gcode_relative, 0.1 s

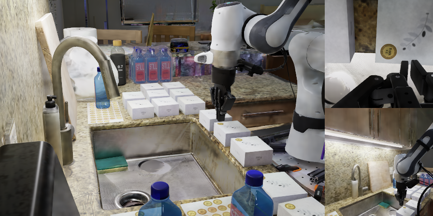R 282 -104 79, 1 -1 -100, 13 99 -1, 5. Camera 875 772 459, -39 -87 -32, -91 41 0

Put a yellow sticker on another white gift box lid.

G91 G1 X17.5 Y19.8 Z0.4 A0.1 B0.0 C-0.1 S19.8
